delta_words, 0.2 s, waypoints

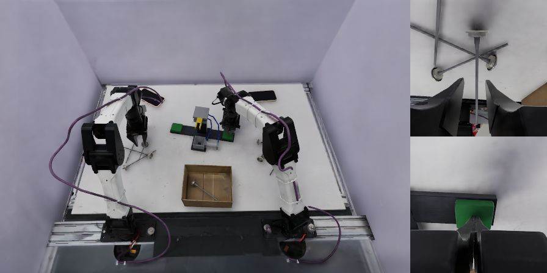R 109 884 585, 3 97 25, 99 1 -15, 0. L -284 844 504, 0 100 -8, 99 1 14, 32. Camera 926, 0 85 53, 100 0 0

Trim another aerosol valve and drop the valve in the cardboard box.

R right 0 L right 2 down 32 away 1 tipaway 1 close 8
